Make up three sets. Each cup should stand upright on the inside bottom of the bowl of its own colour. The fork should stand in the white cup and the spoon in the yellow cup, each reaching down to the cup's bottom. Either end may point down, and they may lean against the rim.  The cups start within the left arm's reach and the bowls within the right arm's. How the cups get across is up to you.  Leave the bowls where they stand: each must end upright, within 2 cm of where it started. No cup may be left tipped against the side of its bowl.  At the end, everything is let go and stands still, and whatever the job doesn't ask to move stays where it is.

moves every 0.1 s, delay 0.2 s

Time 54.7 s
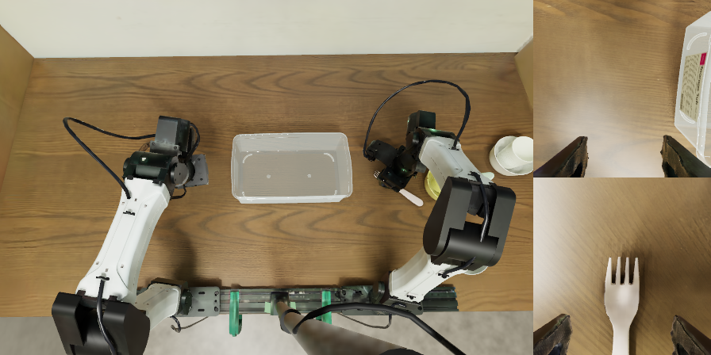C572 R590725320494600503560501580059 L461693314504594533599493509046

hold
hold
hold
hold
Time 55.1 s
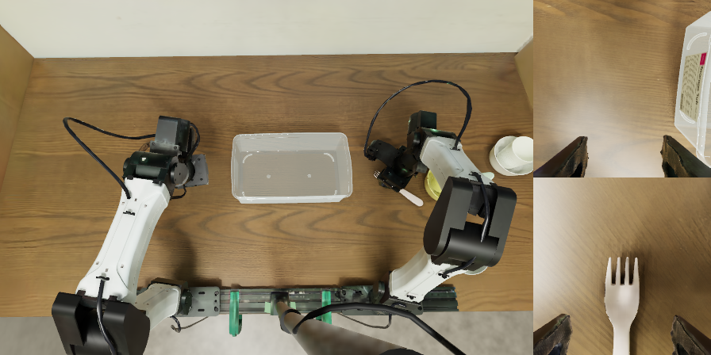C572 R590725320493600503560501580059 L461693314504594533599493509046

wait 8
R500503500
R499507500
R499513499500501500500
R498520495
R498523494
R497525493496501501500
R497523492496501501500
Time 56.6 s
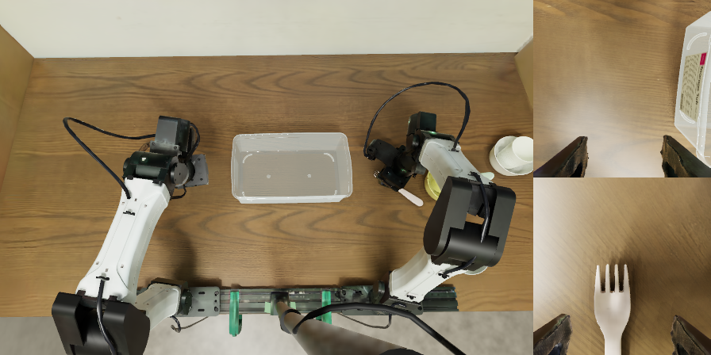C572 R591727321494600507561498579059 L461693314504594533599493509046

R497520492496501501500
R497516492496500501500
R497513493496500501500
R497512493496500501500
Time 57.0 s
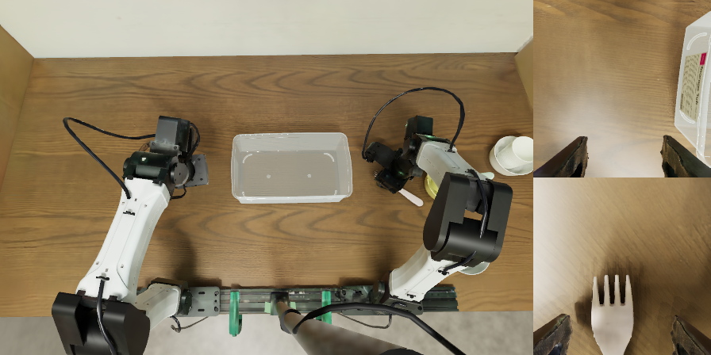C572 R590731321494600507562498579059 L461693314504594533599493509046

R497511494496500501500
R497511494496500501500
R497511494496500501500
R498509495497500500460
R498508496498500500460
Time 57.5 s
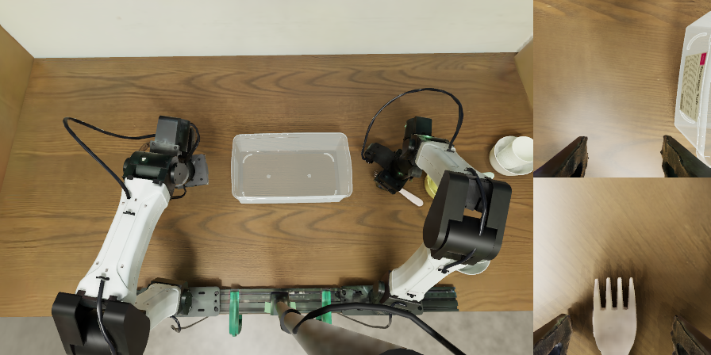C572 R590732321494600506562499579059 L461693314504594533599493509046

R500507497498500500461
R501507496498500499476
R501507496498500499477
R501507496498500499477
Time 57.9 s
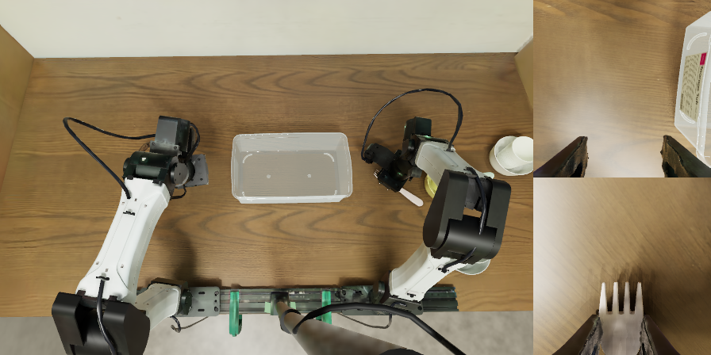C572 R590732320493600505562500578024 L461693314504594533599493509046

R501507496
R501507496
R501507496
R501507496
R501496498499500500490
R500486499500500500490
R499472500501501500490
R499458503503501500490
R495439508509505499490
R490426511514508499490
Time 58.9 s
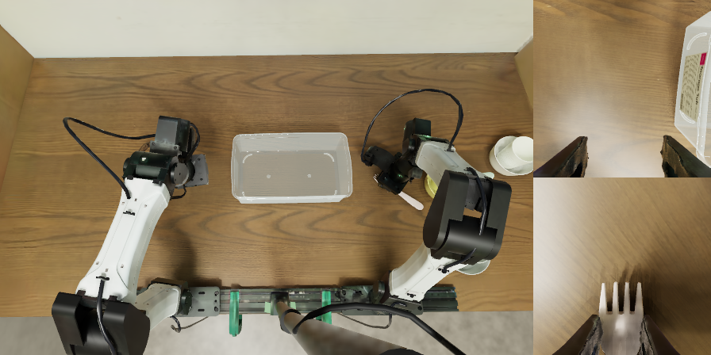C572 R589731317491600499562506578024 L461693314504594533599493509046

R478419504518513499490
R467418499519516500490
R472416495520520502490
R484418492519524503490
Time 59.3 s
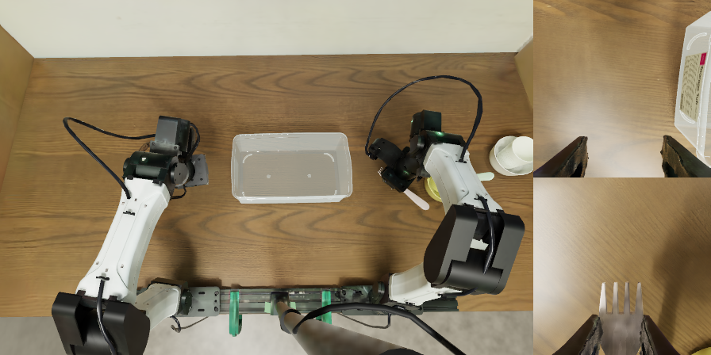C572 R585712315493599509569498573024 L461693314504594533599493509046

R515425503521526504490
R538430514523526503490
R557444519523526503490
R563453520523524503490
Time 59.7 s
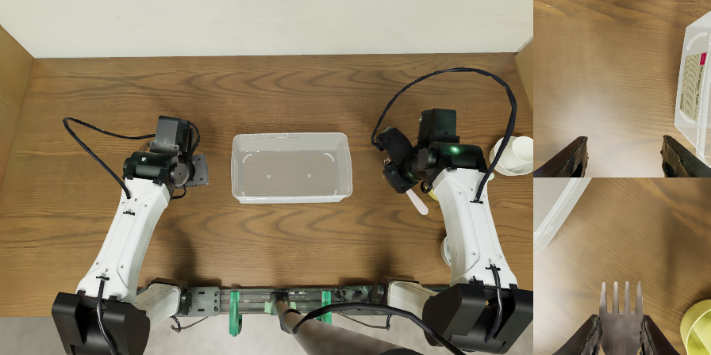C572 R583689313495596528584488554024 L461693314504594533599493509046

R564458522525522503490
R564458522526521503490
R563460522525520503490
R563462523525519504490
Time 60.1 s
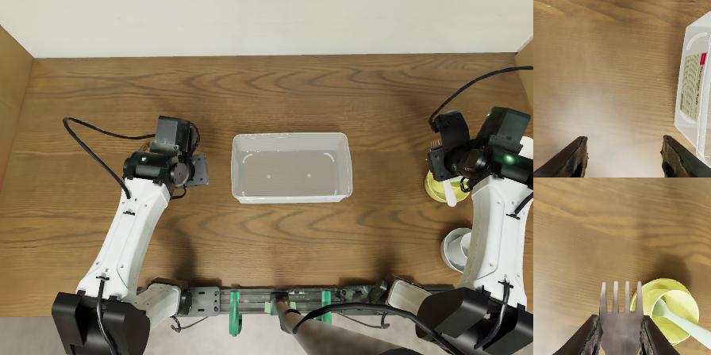C572 R606679319506586550596481522024 L461693314504594533599493509046

R564463523525518504490
R565462522525518505490
R565461522525517504490
R566460522525516504490
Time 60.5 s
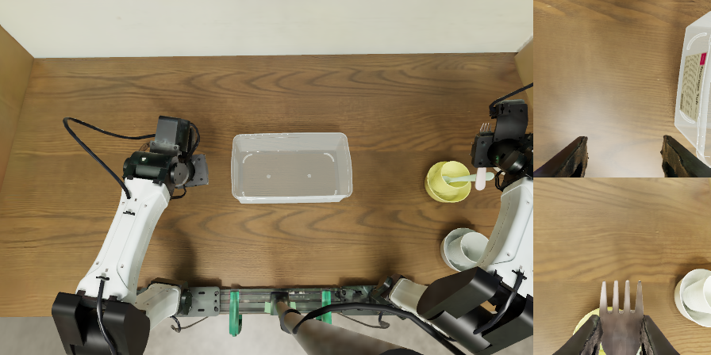C572 R630671327519571568598480494024 L461693314504594533599493509046

R567460522524514504490
R569460521523513504490
R569465521522512503490
R567470520521511502490
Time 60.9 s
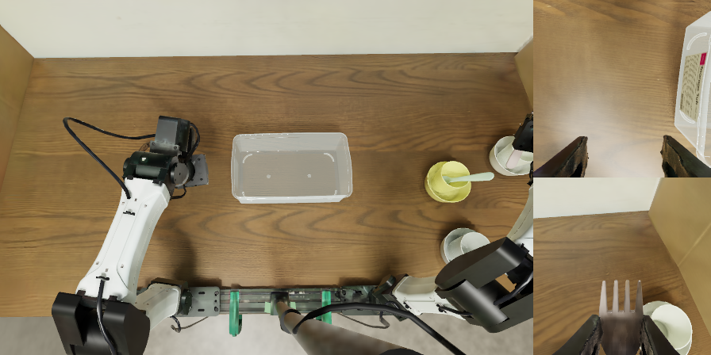C572 R655663334532553579595487471024 L461693314504594533599493509046

R559487518518508502490
R553500515515507502490
R537513510511505502490
R526519507509504501490
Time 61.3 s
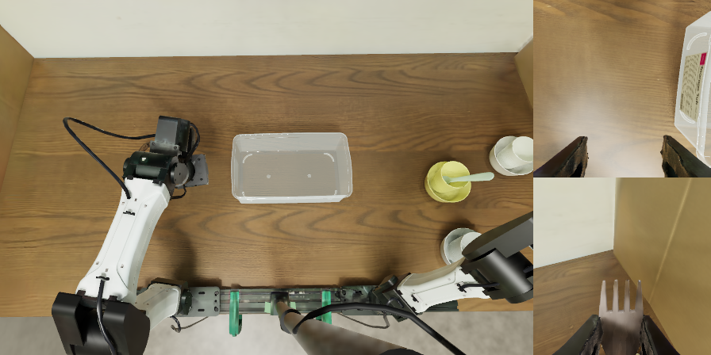C572 R676660340540538583591494459024 L461693314504594533599493509046

R514516504508503500490
R507522500505502501490
R503522498502502503490
R503517498501502502490
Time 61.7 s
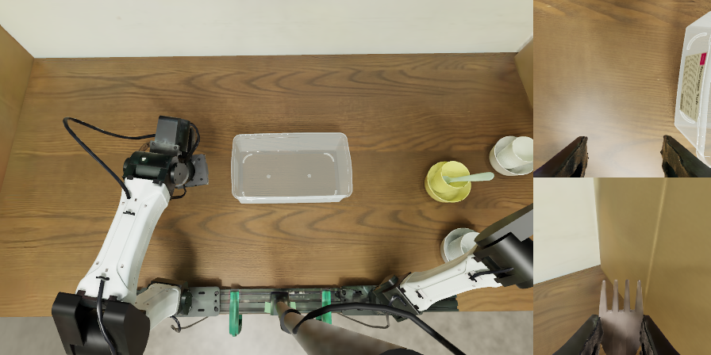C572 R686668344545527585589498454024 L461693314504594533599493509046

R503505498
R502499498
R502496498
R502496498
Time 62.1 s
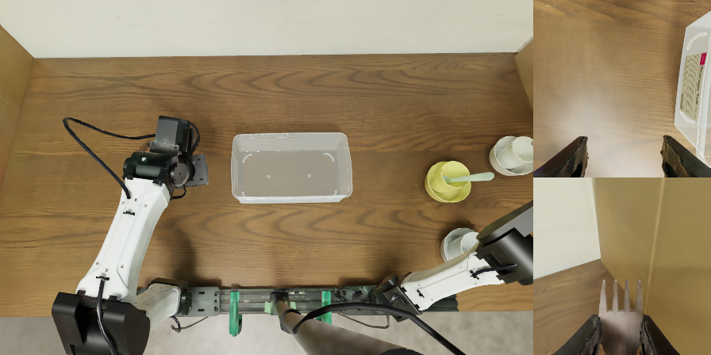C572 R687674344545528585588501453024 L461693314504594533599493509046

R502495498
R502496498
R502496498
R502496498
R502496498
R501496498
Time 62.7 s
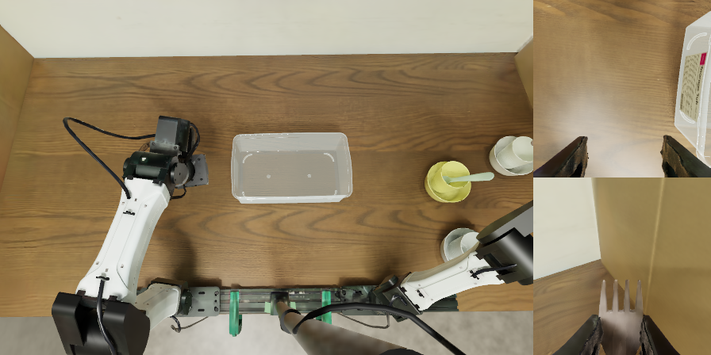C572 R687674344545527585588501453024 L461693314504594533599493509046

R501496499
R500496499
R500496500
R500497500
R500497499
R500497500
R500497500
R500497500
R500497500
R500497500
R500497500
R500497500
R500497500
R500497500
R500497500
R500502500
R499508499
R499520499
R498533498
R499545498499500503490
R499557499498500504490
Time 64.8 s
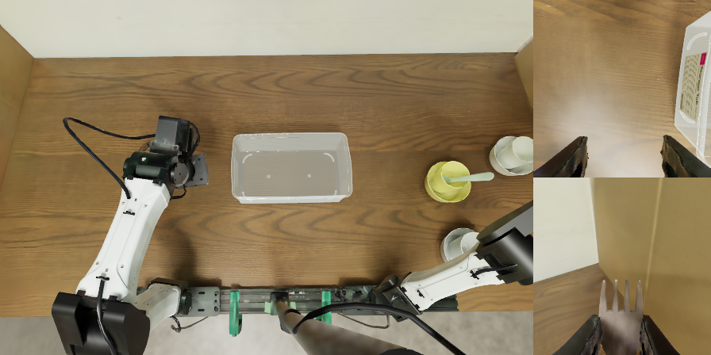C572 R687674344546524585588500453024 L461693314504594533599493509046

R500566499496499506490
R499569499495499507490
R499559499496499506490
R498550499496499505490
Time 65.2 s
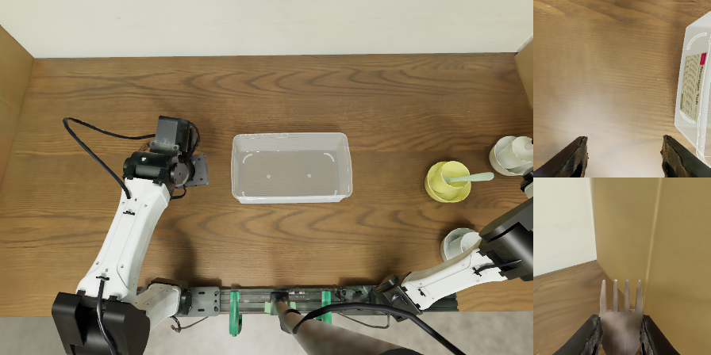C572 R687681343547521586588499452024 L461693314504594533599493509046

R498542499496499504490
R498537499497499504490
R498532499497500504490
R497530499497500504490
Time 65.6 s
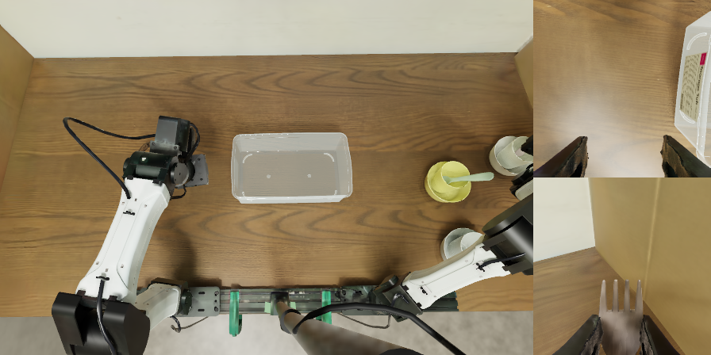C572 R687691343547523585588499452024 L461693314504594533599493509046

R497527499497499504490
R497527500497499504490
R497527500496499505490
R498527500496499505490
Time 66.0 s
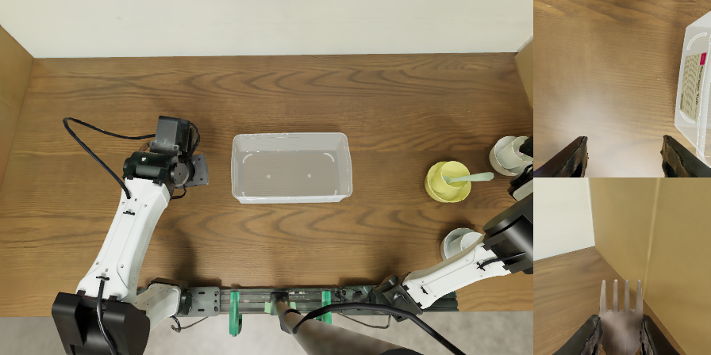C572 R687692343547522586588499452024 L461693314504594533599493509046

R498523500497499504490
R498514500498499502490
R498506500
hold
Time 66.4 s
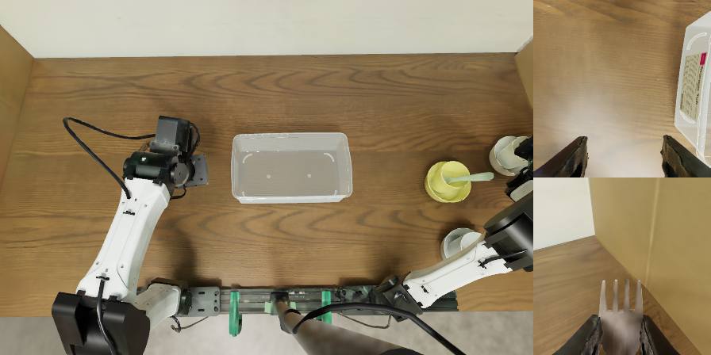C572 R687698343546525585588501452024 L461693314504594533599493509046

hold
hold
R499499500500500500524
R499500500500500500524
R499500500500500500519
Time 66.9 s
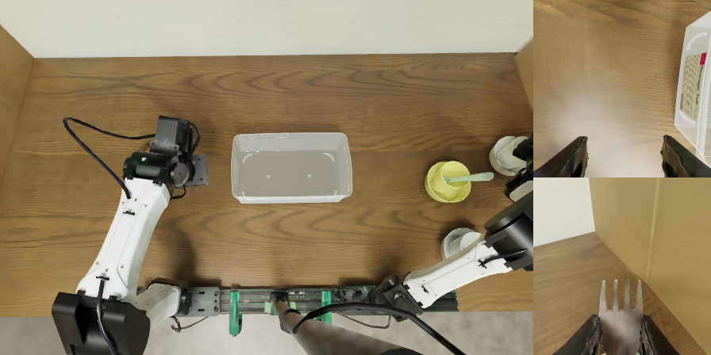C572 R687699343546526585588501452025 L461693314504594533599493509046

hold
R498495497
R496490493
R492481485
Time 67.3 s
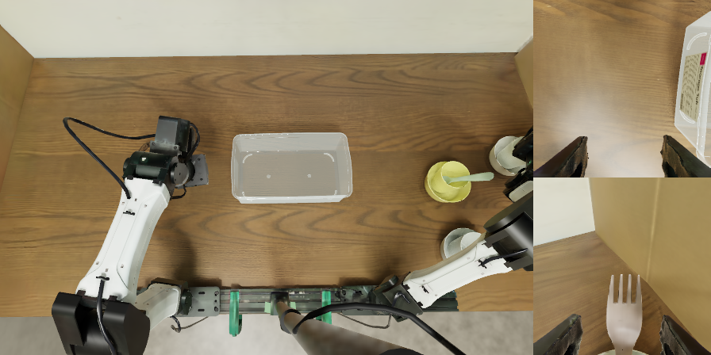C572 R687700342546527585588502452046 L461693314504594533599493509046

R491467479
R489450474503500495500
R488441472504499494500
R486446473503499495500
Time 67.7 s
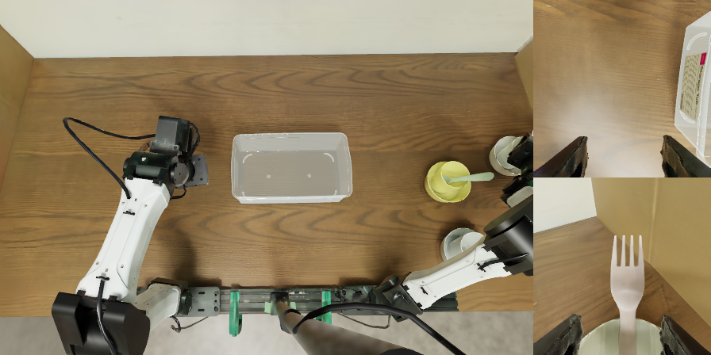C572 R683701337545531584587504451046 L461693314504594533599493509046

R486452474503499495500
R488460479503499496500
R489466482502498496500
R492472487502499497500
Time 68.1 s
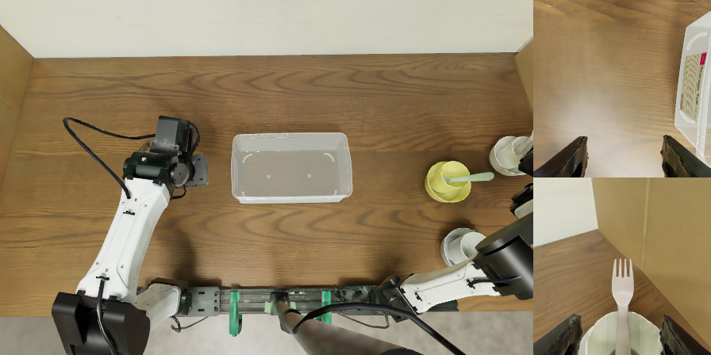C572 R679689328546529584587503451046 L461693314504594533599493509046

R493475490502499496500
R495479494502499496500
R497483496501499497500
R498484498501499497500
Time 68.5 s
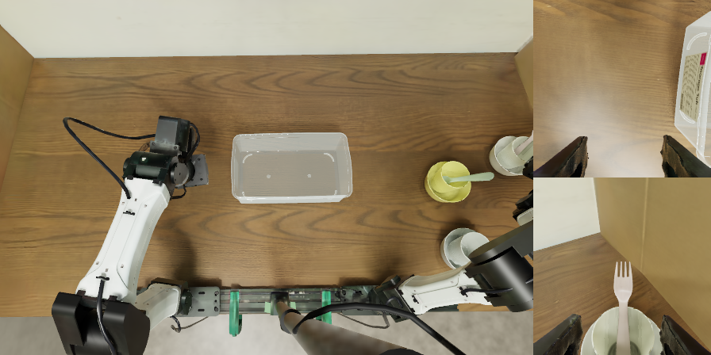C572 R677684324546529584587503452046 L461693314504594533599493509046

R499483498502500497500
R499482498502500496500
R500482498502500496500
R500485499502500497500
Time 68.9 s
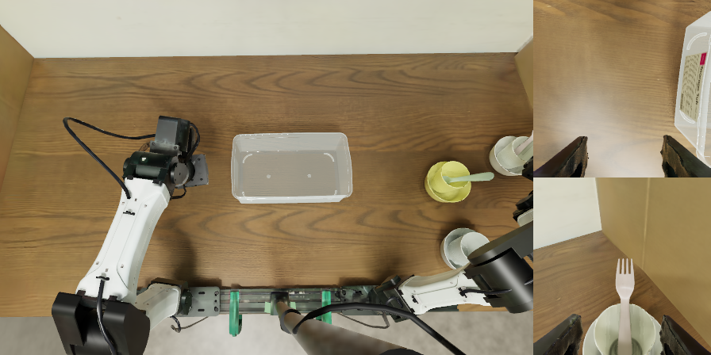C572 R676684324545529584588504452046 L461693314504594533599493509046

R500491499
R500496500
R500498500
hold
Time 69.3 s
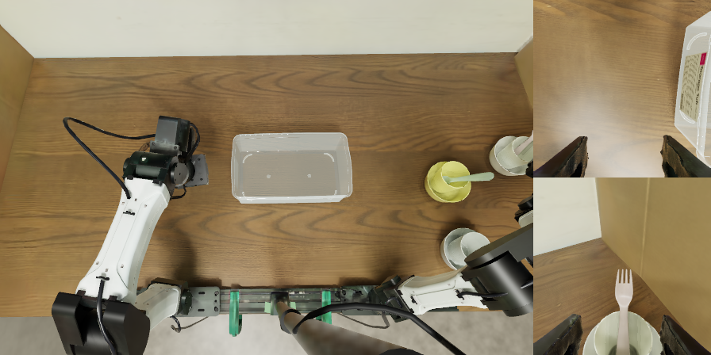C572 R676681323546527585588502452046 L461693314504594533599493509046

hold
hold
hold
hold
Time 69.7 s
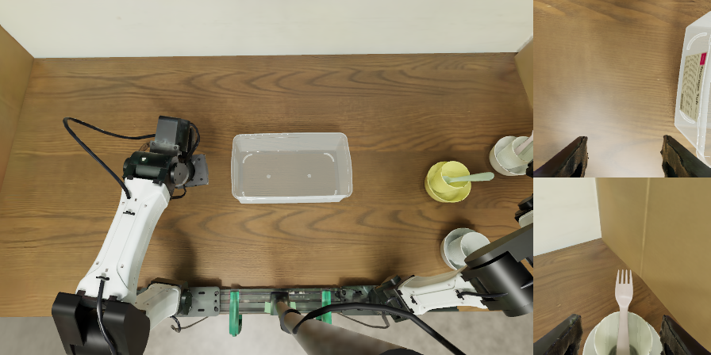C572 R676681323546527585588502452046 L461693314504594533599493509046

hold
hold
hold
hold
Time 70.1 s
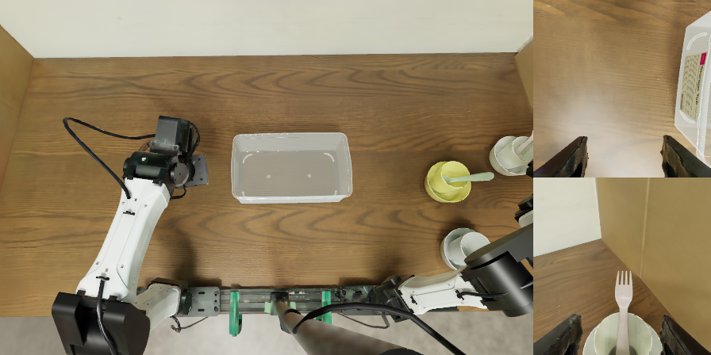C572 R676680323546527585588502452046 L461693314504594533599493509046

hold
hold
hold
hold
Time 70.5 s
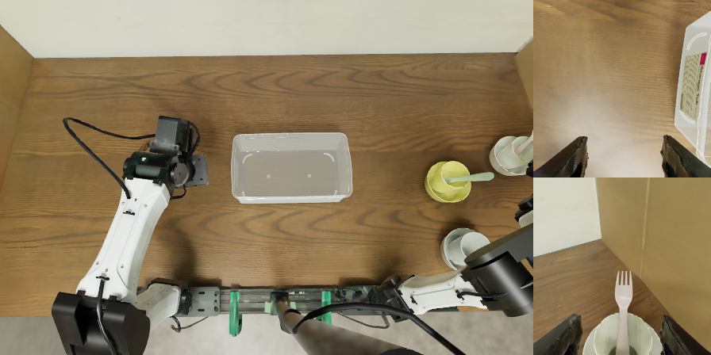C572 R676680323546526585588502452046 L461693314504594533599493509046

done
